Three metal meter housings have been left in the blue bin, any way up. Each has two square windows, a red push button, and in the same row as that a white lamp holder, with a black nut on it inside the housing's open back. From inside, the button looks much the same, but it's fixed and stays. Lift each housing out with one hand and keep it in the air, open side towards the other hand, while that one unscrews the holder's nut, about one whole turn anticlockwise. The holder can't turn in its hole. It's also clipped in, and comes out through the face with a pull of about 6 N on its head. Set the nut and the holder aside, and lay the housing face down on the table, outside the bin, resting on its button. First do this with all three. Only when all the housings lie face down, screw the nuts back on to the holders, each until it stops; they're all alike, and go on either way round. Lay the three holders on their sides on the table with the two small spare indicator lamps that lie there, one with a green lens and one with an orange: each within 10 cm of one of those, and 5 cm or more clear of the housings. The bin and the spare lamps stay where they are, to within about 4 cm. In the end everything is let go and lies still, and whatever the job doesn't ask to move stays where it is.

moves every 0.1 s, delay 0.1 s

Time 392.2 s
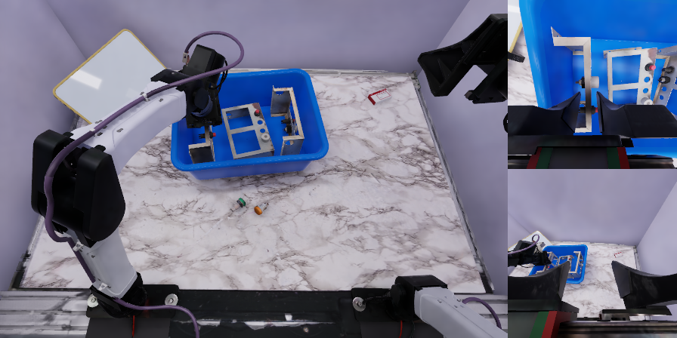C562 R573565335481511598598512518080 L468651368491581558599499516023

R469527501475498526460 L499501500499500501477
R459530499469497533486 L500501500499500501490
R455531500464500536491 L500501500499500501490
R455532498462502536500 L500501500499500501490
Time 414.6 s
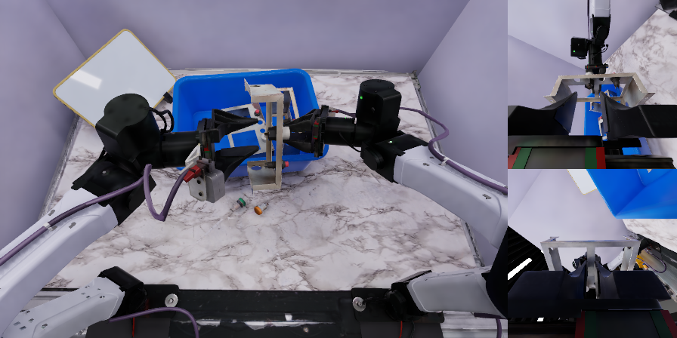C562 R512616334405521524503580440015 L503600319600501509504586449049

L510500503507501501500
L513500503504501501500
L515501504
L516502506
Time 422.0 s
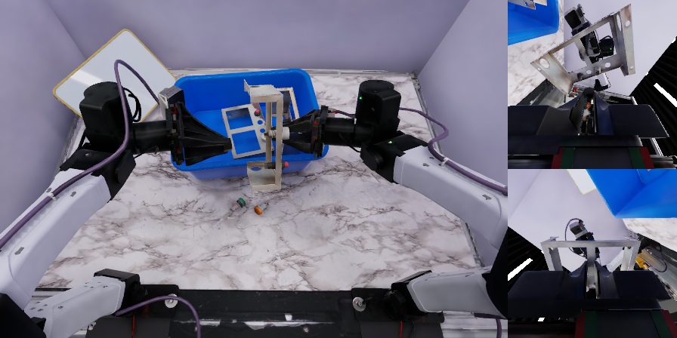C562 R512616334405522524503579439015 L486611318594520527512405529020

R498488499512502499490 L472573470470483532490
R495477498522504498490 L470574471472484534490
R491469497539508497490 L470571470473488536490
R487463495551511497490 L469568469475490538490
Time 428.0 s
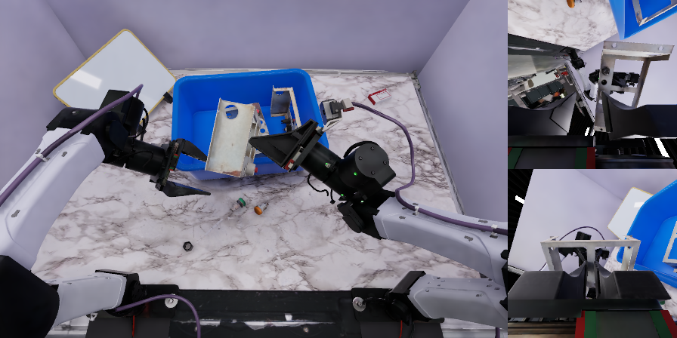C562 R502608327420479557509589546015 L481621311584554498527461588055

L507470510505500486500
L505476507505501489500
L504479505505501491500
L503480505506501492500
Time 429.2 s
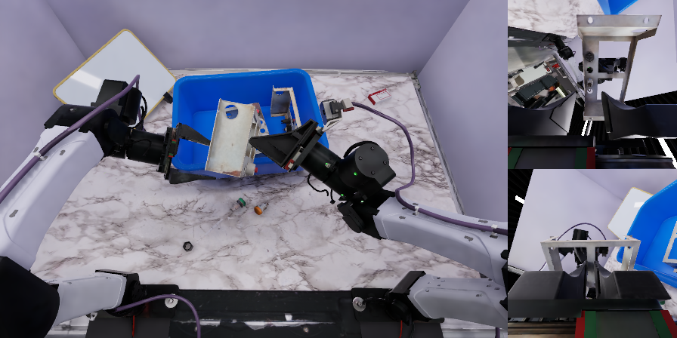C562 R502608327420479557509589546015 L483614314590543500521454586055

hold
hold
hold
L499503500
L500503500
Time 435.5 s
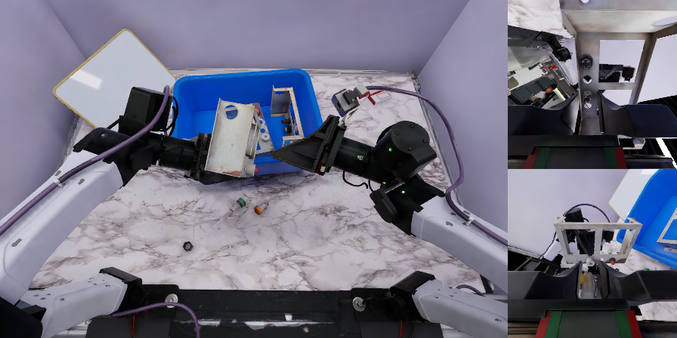C562 R512606317404497529512587548038 L497615312590543501520455587037

R504519474494471487500
R504521479493476490500
R505519481494480492500
R505513486496486495500
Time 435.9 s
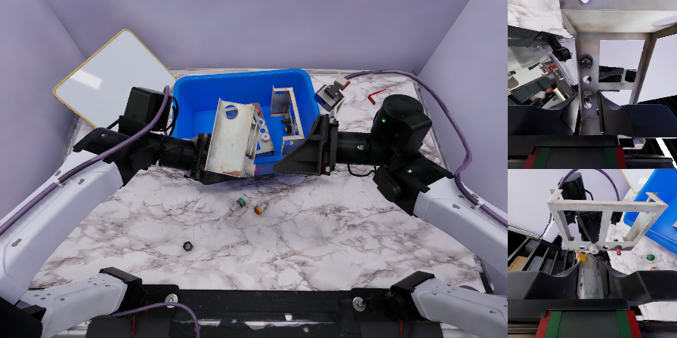C562 R511609311400507507510588546038 L497615312590543501520455587037

R505509491497491497500
R505507495498495498500
R504506498498497498500
R504506499499497499500
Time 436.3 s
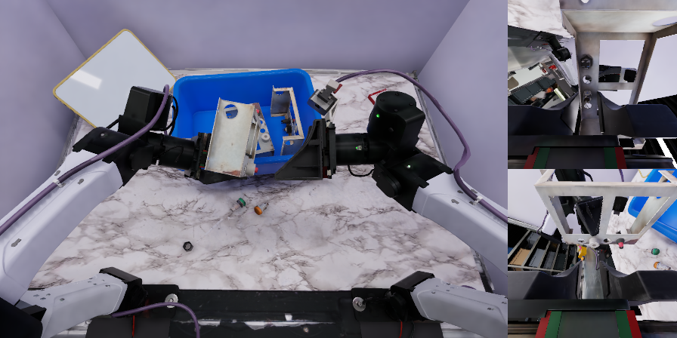C562 R511609309400509501508588546038 L497615312590543502520455587037

R503505500
R503505500
R501503500
hold
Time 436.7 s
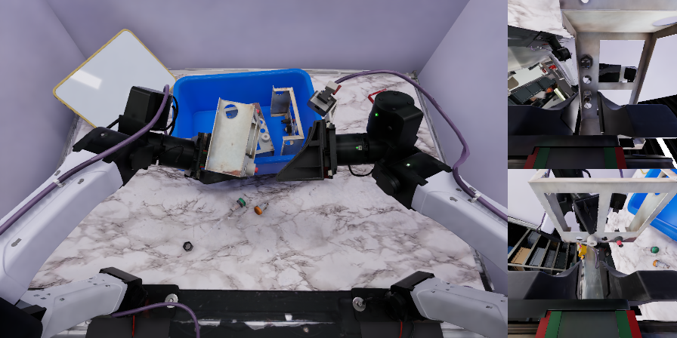C562 R512611309400510499508589545038 L497615312590543502520455587037

hold
hold
hold
hold
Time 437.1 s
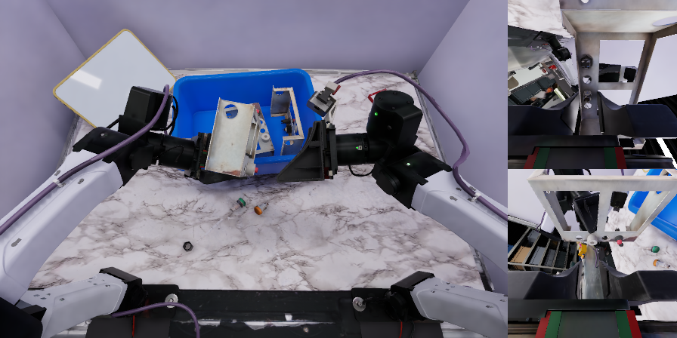C562 R512611309400509498508589545038 L497615312590543501520455587037

R490500504500501499508
R482500506500501499508
R476500509500502498506
R477501506
R481500504
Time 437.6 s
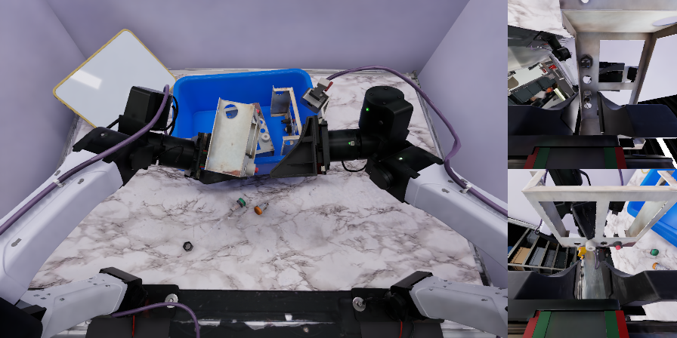C562 R507611311401511498509589545046 L497615312590543501520455587037

R486499503
R489498502
R492498501
R494497501
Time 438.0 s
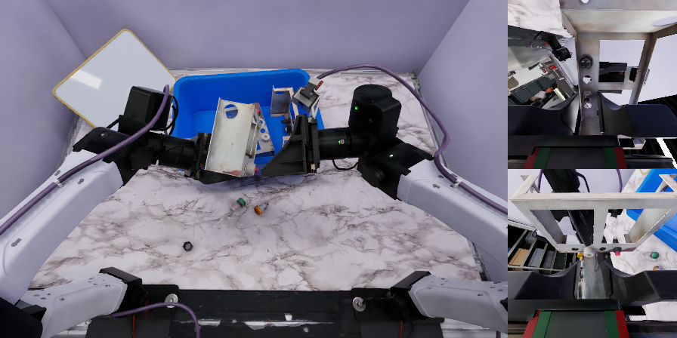C562 R505612312401512499510589545046 L497615312590543501520455587037

R495497500
R491497501
R488497501
R487497501
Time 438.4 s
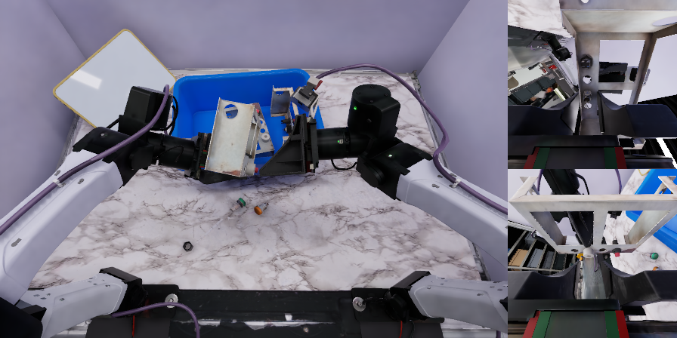C562 R504612312401512499510589545046 L497615312590543501520455587037

R488497502
R488497503
R488496503
R490496502
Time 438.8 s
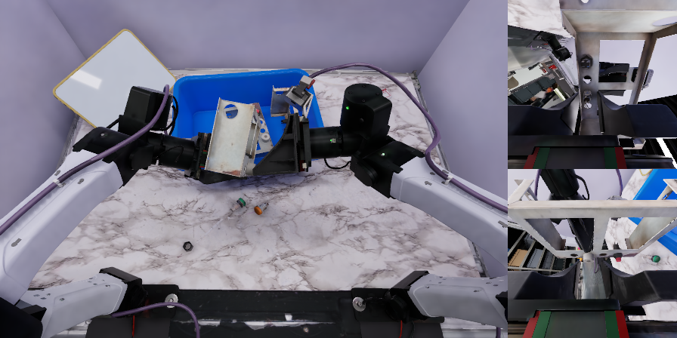C562 R501612313401512499510589545046 L497615312590543501520455587037

R494497501
R496496500
R497496500
R497497499
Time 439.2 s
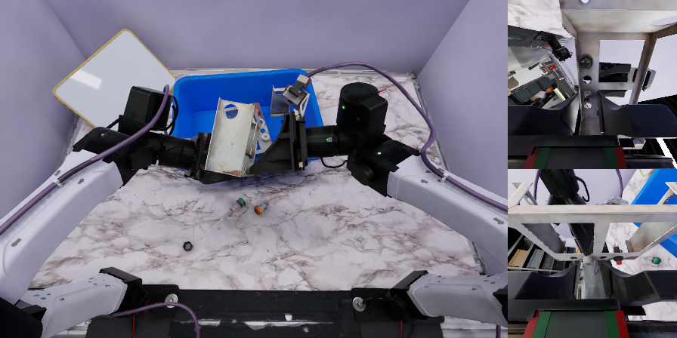C562 R500612313401512499510589545046 L497615312590543501520455587037

R497497499
R497497499
R498498499
hold
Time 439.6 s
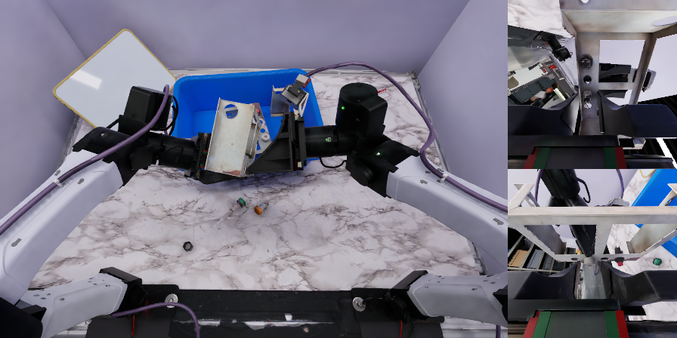C562 R499611313401512500510589545046 L497615312590543501520455587037

hold
hold
R501500500500500500460
R501500499500500500460
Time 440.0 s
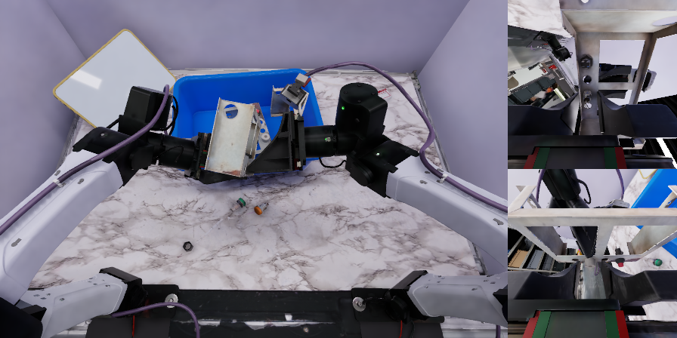C562 R499611313401511500510589545034 L497615312590543501520455587037

R501500499500500500467
R501501500500500500479
R501501500500500500479
R501501500500500500479
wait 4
R503500497
R506500495499500499490
R508499493
R511500491498501498490
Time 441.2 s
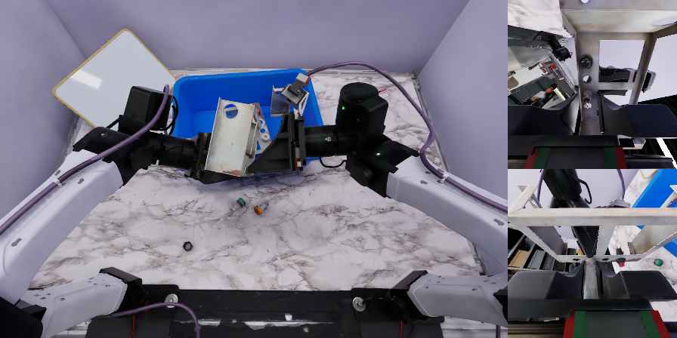C562 R500610313401511500510589545022 L497614312591542501520455587037

R512500489500500500490
R514501488502498502490 L499503500
R514501487497500498490 L498503502
R515501486491502493490 L496504504
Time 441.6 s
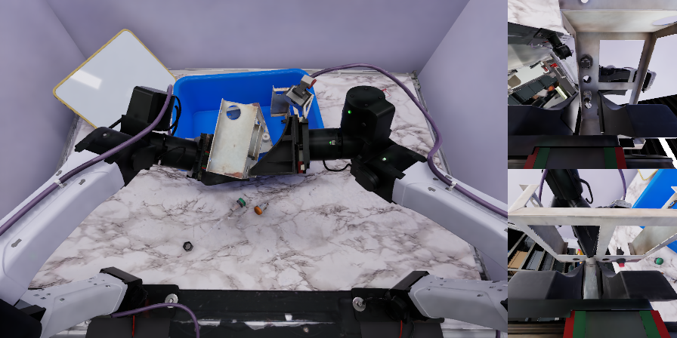C562 R501609311401510502510588547022 L499613310591541498522454586037

R516501485494500495490 L495504505500497502490
R517502485498497499490 L495506507500496503490
R514502486497498498490 L495506507500496503490
R513504485492500494490 L497507505500497504490
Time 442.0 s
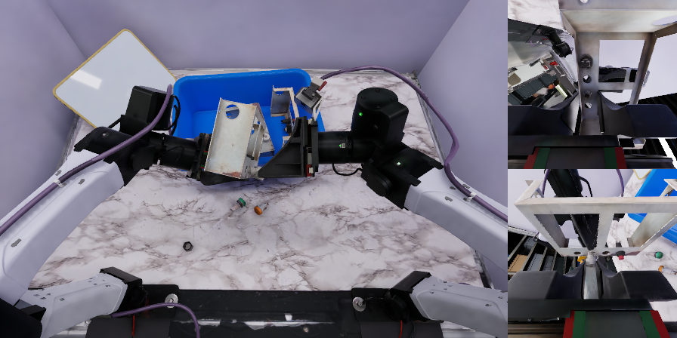C562 R505609310401513505514589544022 L498613310592540498522455586037

R513502484494499496490 L498506504501497503490
R513502485496497497490 L499505503501498503490
R511502487499495500490 L500503503
R512504489499495500490 L500502501
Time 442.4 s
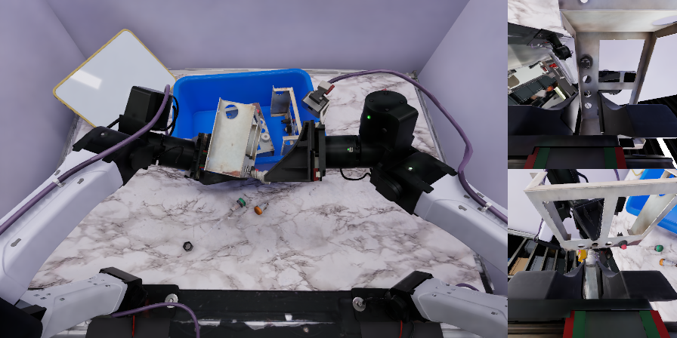C562 R507607306401515506516590541022 L497615312590543501520455587037

R512507492499497499490
R514508494498498499490 L501498498
R512507494498498499490 L501498497
R509507494498497499490 L501498497
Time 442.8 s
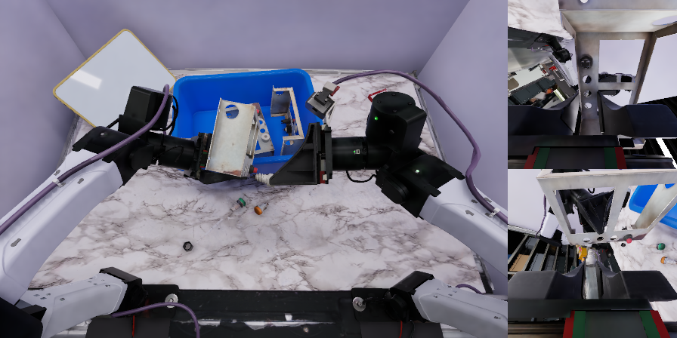C562 R510607305401514505515590542022 L497615312590544502520455587037

R506508494498497498490 L501498498
R504509495498497498490 L501498498
R504508496498498498490 L501498498
R504507496 L501498498
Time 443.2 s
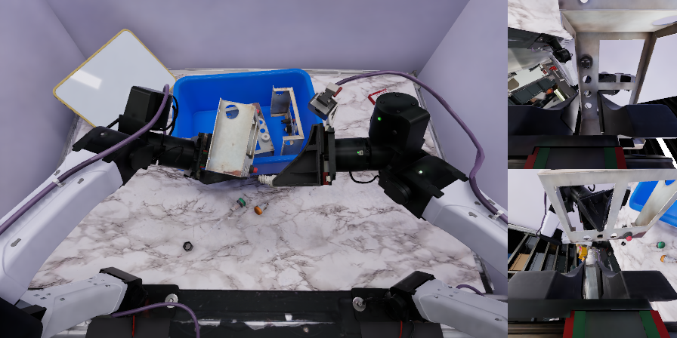C562 R510607305401514504514590542022 L497615312590544502520455587037

R503507497 L501498498
R503505497 L501498498
R502503498 L501498499
hold
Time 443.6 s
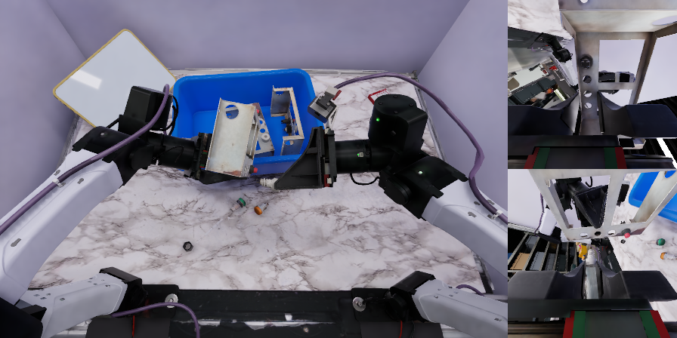C562 R511609304401516502515590541022 L497615312590544502520455587037

hold
hold
hold
hold
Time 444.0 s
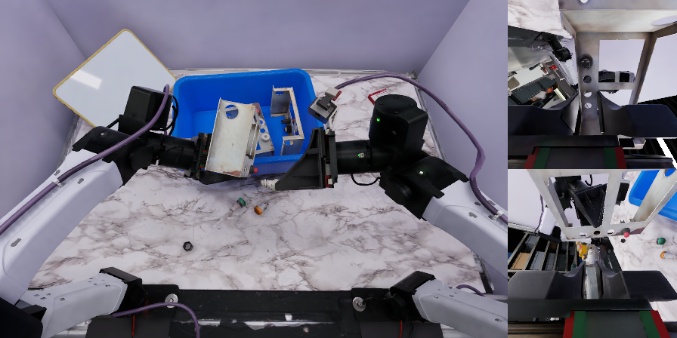C562 R511609304401516502515590541022 L497615312590543501520455587037

R508509511507501499490 L486504496509500505490
R517518521514503497490 L472508492518500511490
R529530536524504494490 L453511488530499519490
R536538545529504492490 L439513486539497525490
R542533549530503489490 L431517485543498531490
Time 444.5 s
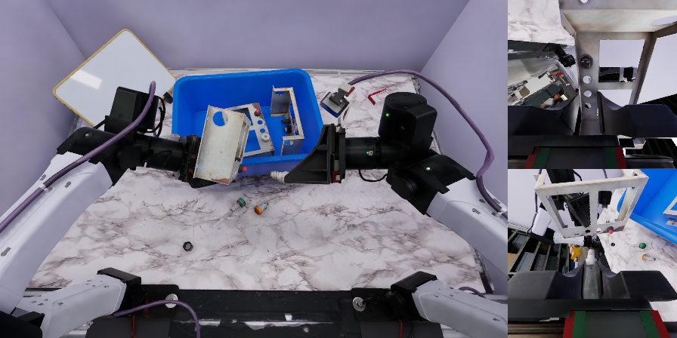C562 R519614313402518512521581555022 L487615311586549513523439575037

R545524550528503487490 L428524484543499535490
R545501550529501486490 L427535484537501540490
R544479551532500487490 L427542484532502544490
R543470553533498487490 L427548482525505546490
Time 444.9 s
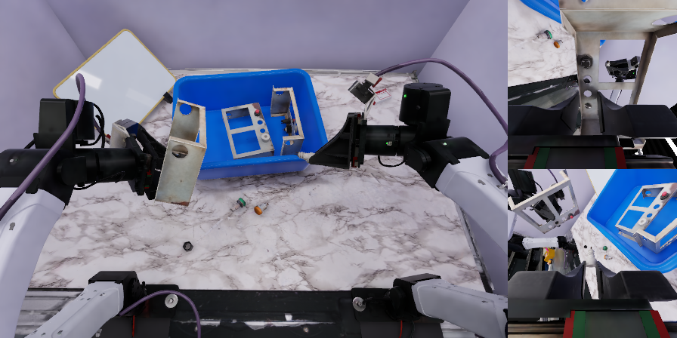C562 R535618329407527525537560571022 L465618310568559543541420544037

R543471553531498486490 L427551479520506547490
R541496549525498486490 L426554477512508548490
R538517545521499487490 L426556475506509548490
R531544536516499489490 L428556474500511547490
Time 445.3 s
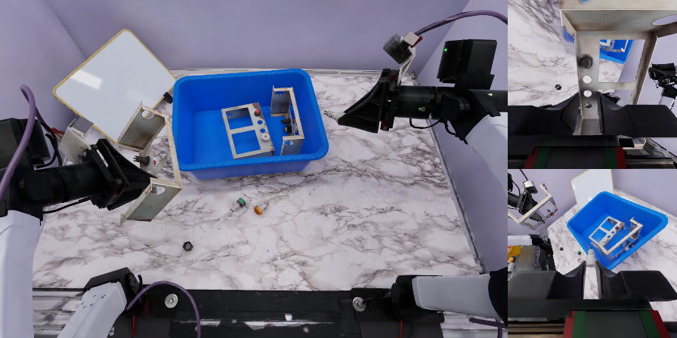C562 R549612345412531536545531584022 L443627309542569559572435525037

R525557533516499490490 L428557474497512546490
R520567530515499491490 L429558474493513545490
R518572530514499491490 L429557476491513543490
R519572532515500492490 L429556480489513542490
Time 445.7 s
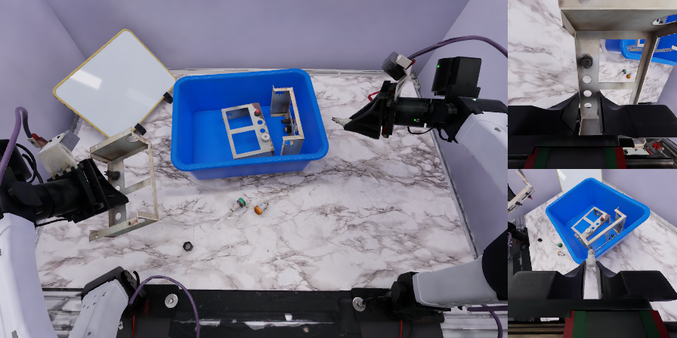C562 R556631351414535538546520586022 L424641304517580558593468517037

R520570533515500492490 L428556483488513540490
R519569530514501492490 L433557484486512536490
R517566528513501492490 L437557484485510533490
R512556521510500494490 L452552485487507526490
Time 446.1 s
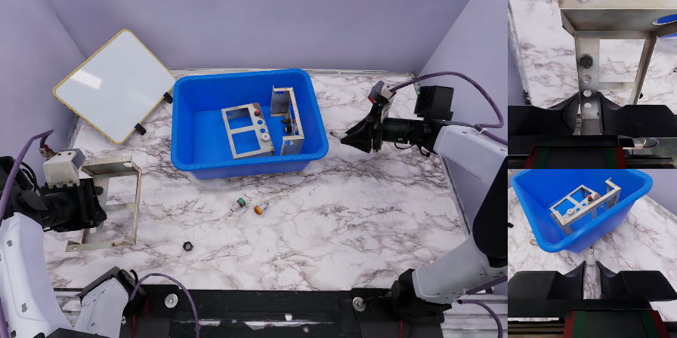C562 R561654357416537541547510588022 L407657302498586551600499506037

R509548516508500496490 L466548486490504519490
R506536512506500497490 L478539488493502513490
R504529509505501498490 L485533490494500509490
R502521507504501498490 L488526491495498506490
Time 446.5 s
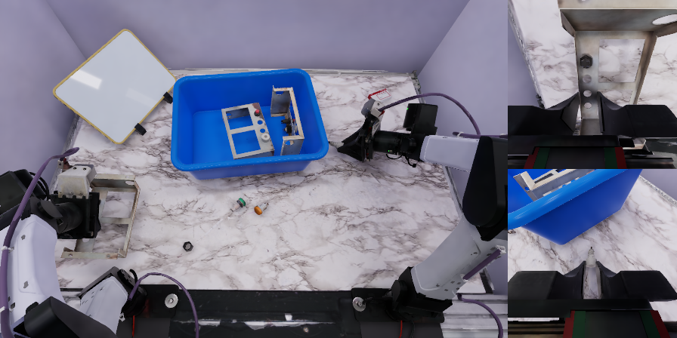C562 R563667359417537542547505588022 L400668300490587547599512500037

R502518506503501498490 L491522491495497505490
R502513506 L493517490495497504490
R501510505 L495513488495497503490
R501509503 L497511488494497502490
